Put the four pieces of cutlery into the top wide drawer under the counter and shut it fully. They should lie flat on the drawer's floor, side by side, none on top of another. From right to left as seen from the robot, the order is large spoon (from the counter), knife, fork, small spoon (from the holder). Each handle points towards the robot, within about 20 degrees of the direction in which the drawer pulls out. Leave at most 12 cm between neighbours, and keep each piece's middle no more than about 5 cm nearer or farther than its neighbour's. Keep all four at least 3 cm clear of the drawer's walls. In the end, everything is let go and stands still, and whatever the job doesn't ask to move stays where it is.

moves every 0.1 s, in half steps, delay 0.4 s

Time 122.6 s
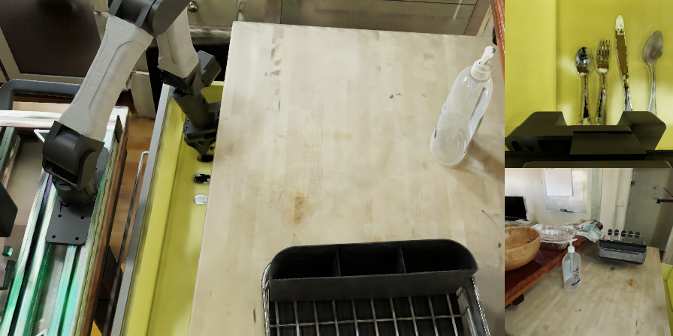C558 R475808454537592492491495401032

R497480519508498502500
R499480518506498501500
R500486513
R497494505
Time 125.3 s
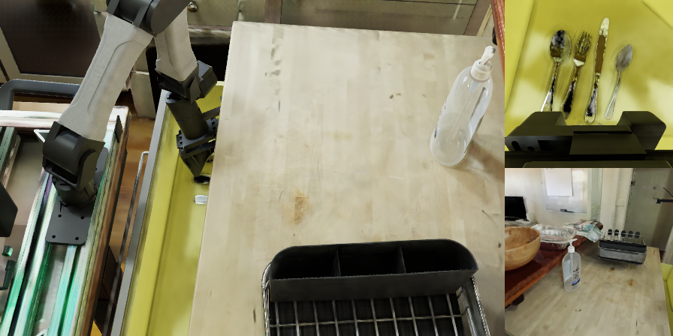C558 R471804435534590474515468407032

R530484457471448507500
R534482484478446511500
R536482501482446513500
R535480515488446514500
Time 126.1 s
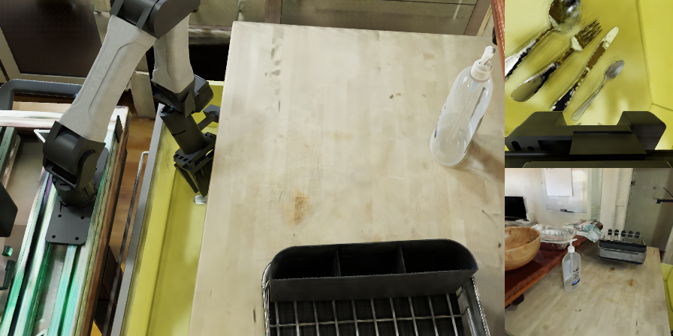C558 R475800418543583465556445438032

R503476536502444526500
R494468536506448531500
R490460540511450535500
R483448541516454538500
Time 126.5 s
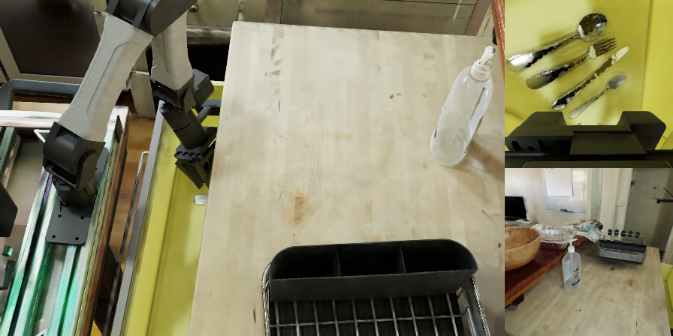C558 R478797420543585471574448457032

R476440540518456542500
R469432531524462545500
R464424524527468546500
R464418512531480544500
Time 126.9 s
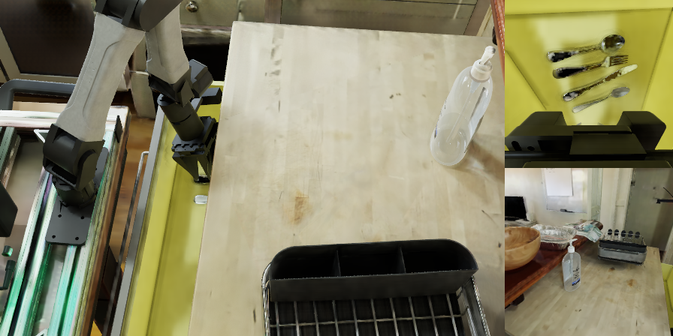C558 R477792423536591481589460476032

R464414508535486541500
R461418509527498530494
R457422513517504523494
R440440540497508505481
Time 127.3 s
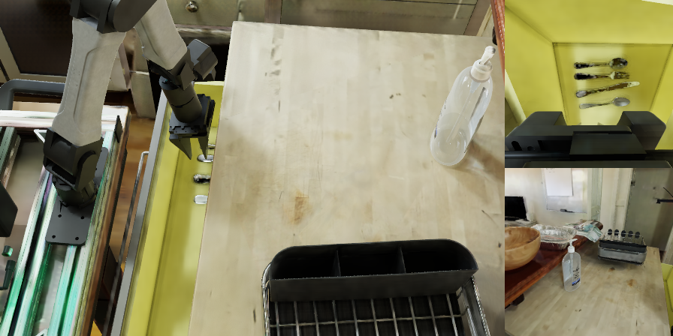C558 R474779430518598501598482490032

R426452565481512490486
R418472590473510479482
R421486592473514470500
R430522571477518467500
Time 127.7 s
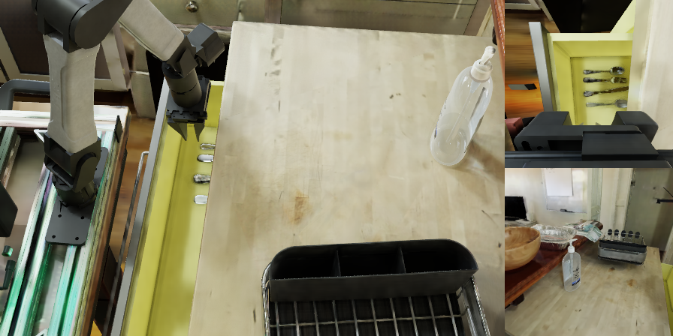C558 R471766432507599515599494488020

R436544556479518464500
R467570532486516463500
R496584520494512460500
R512576504497508467500
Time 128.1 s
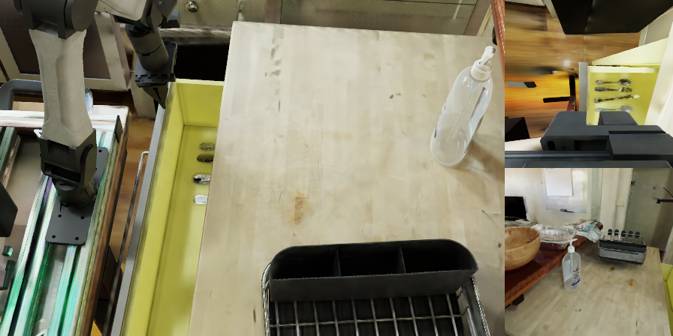C558 R455761449514599507599486494000

R516564500498506474500
R513538505502504483500
R509520512504502488500
R509508514507502492500
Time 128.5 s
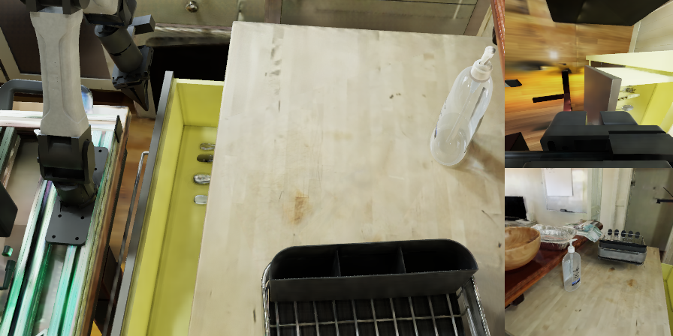C558 R446773453529596496595471496000

R508506511504502493500
R506506510504502493500
R505504507503502495500
R505504507
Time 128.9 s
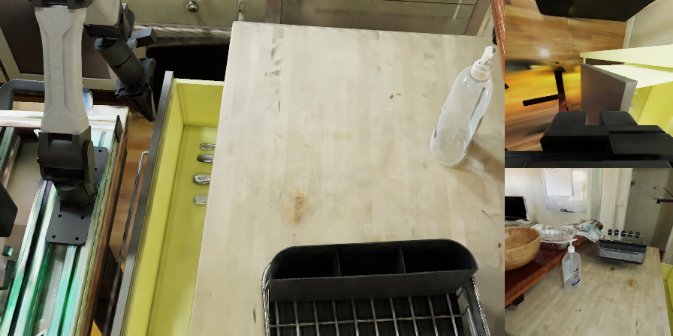C558 R448778452535593493593464495000

R503502506
R502502505
R502500505
hold
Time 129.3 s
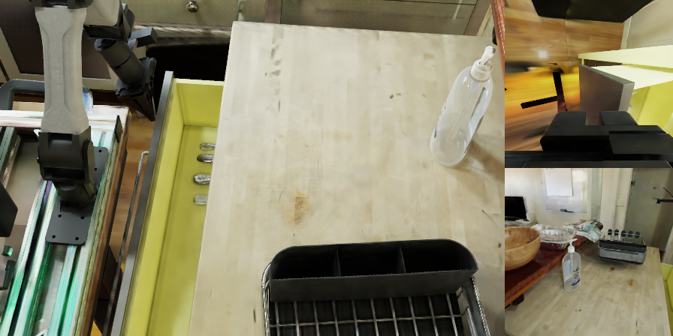C558 R448779453538593494592462493000

hold
hold
hold
hold
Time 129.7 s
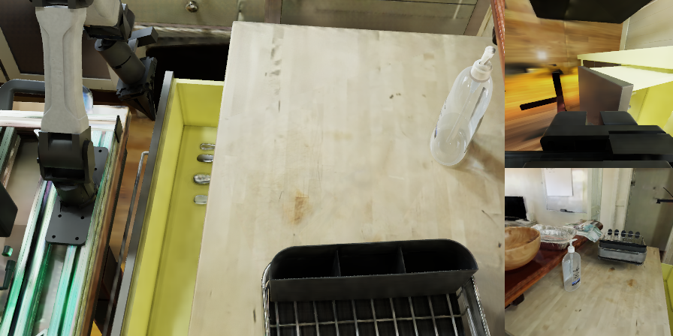C558 R449779453538592495592461493000

R514502499498498495500
R530506500499498488500
R543506500500498484500
R552506501501496482500
R570502501500496475500
R589502500500496466500
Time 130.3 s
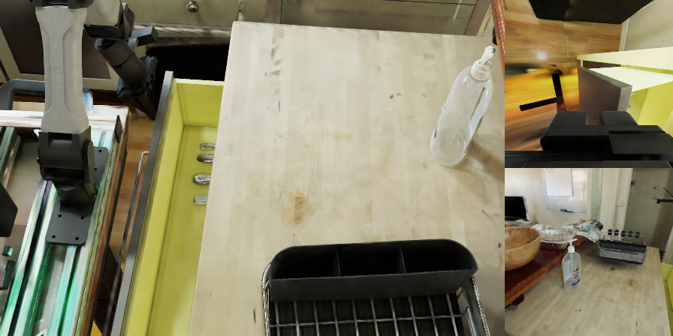C558 R449779454539592495592460493000

R616504499500498454500
R640502498500498445500
R650498495499500443500
R653494494499500443500
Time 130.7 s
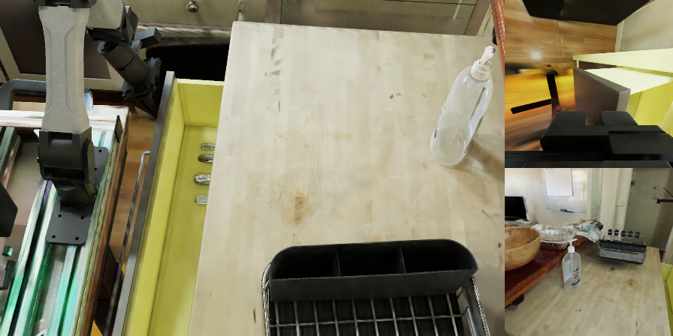C558 R453780454544590495590456495000

R645492492499500447500
R634492493499500452500
R612494490496498461500
R594496490497498469500
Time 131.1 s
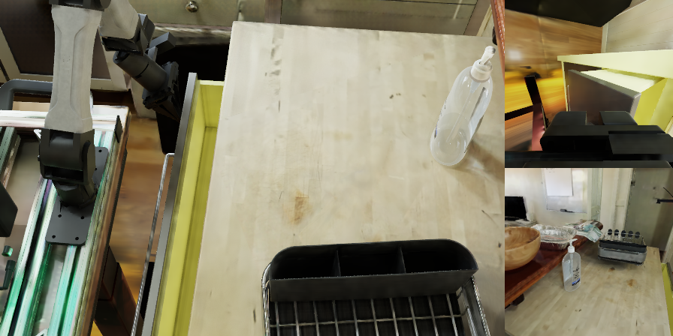C558 R468783454559581495580441496000

R571496491495498479500
R555496491497500485500
R547496493497500489500
R545498492497500489500
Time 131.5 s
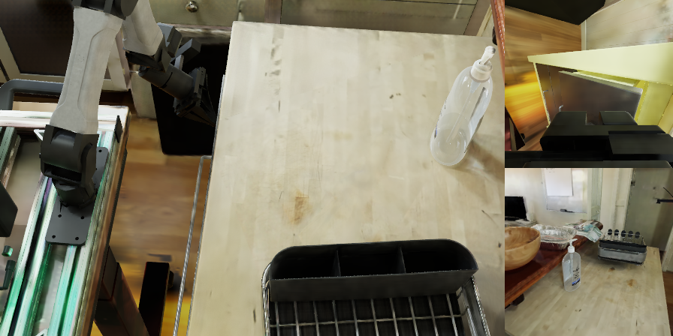C558 R486784452574567494566425495000

R543500492498502492500
R542500489499502493500
R535500489
R525500491
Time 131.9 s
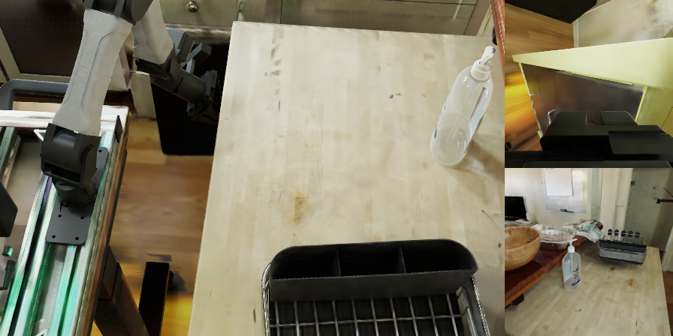C558 R492784451579561494561421497000

R516502491
R512502491
R512502491
R512502491
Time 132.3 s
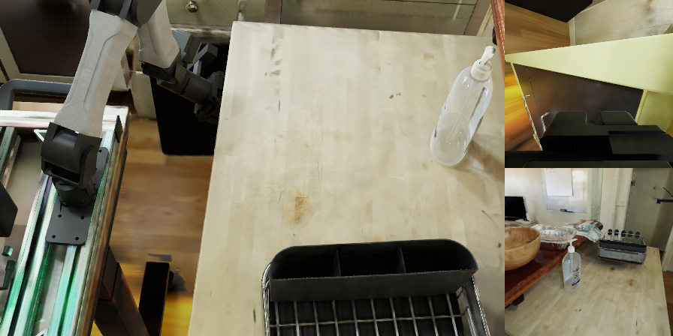C558 R497784451581559494559419496000

R511502492
R511502492
R512502491
R512502491
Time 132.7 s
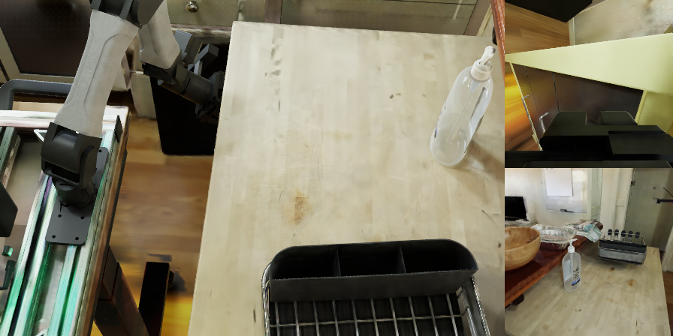C558 R497784451581559494559419497000

R511502492
R511502492
R511502492
R483494484497506505500
R455488478495508513500
R418470474491508520514
R392448478492506527506
R380418487493506539516
R380404483491510550506
R391396475489514558529
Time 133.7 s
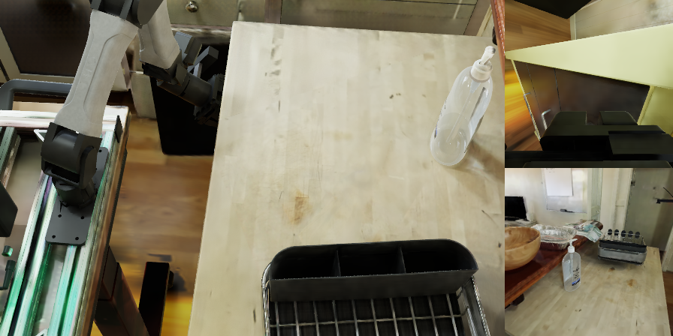C558 R495784448579560490561420497000

R395394471488514564516
R415394472491510563535
R432396470495506563522
R457412474500504550528
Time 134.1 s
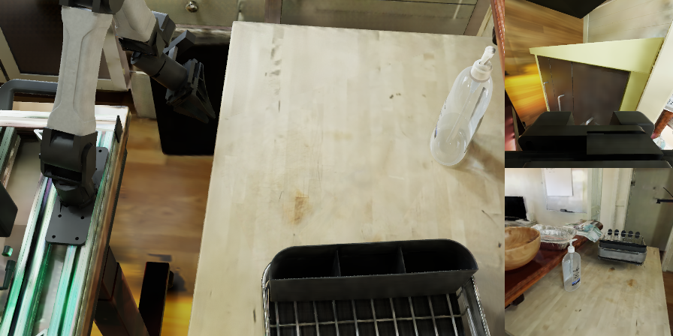C558 R481774449571569489570428500019

R478426481505504537511
R485456485503502524508
R485476490499500518500
R483486493498498512500
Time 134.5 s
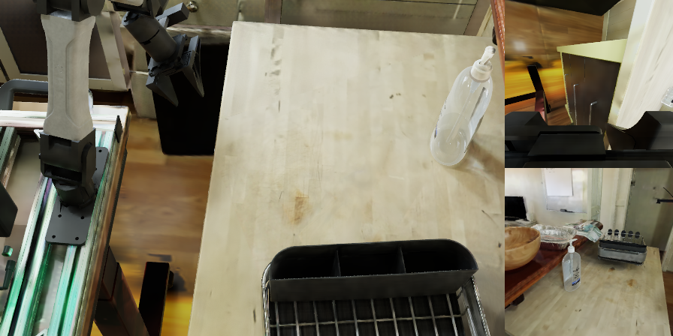C558 R470756449548587486587451496064

R486488497500498509500
R489488499502498505500
R491488500
R493488501
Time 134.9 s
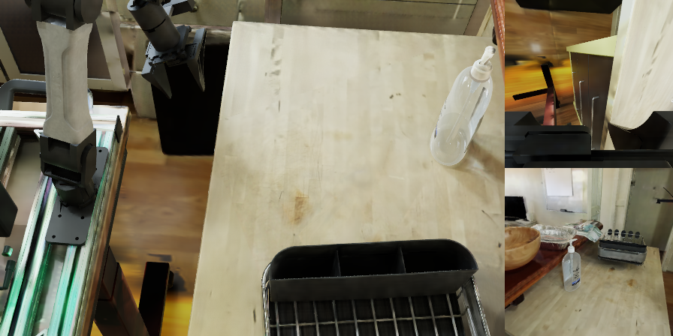C558 R469750447538591486592460493074

R496488503
R499492502
hold
hold
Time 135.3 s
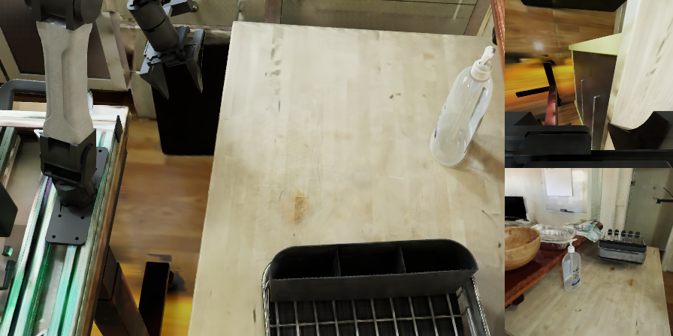C558 R468750447536592485592463493074

hold
hold
hold
hold
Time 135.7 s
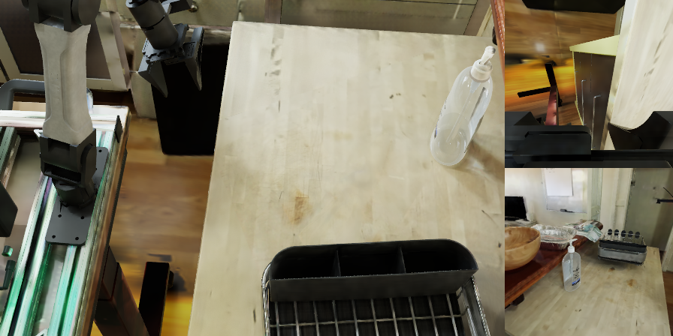C558 R468748447536592487593463493074

hold
hold
hold
hold
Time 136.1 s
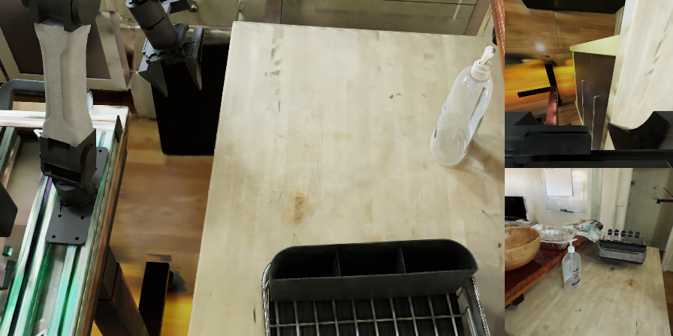C558 R468748447536592487593463493074

hold
hold
hold
hold
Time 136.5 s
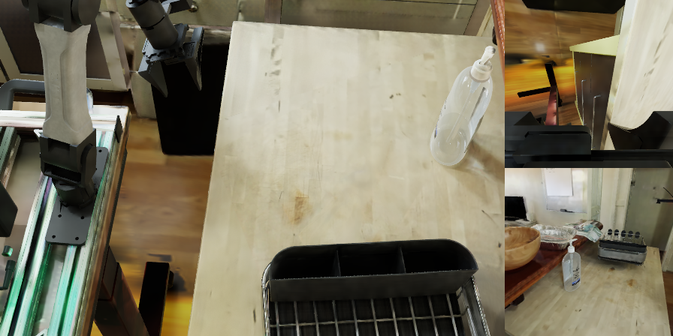C558 R468748447536592487593463493074

done
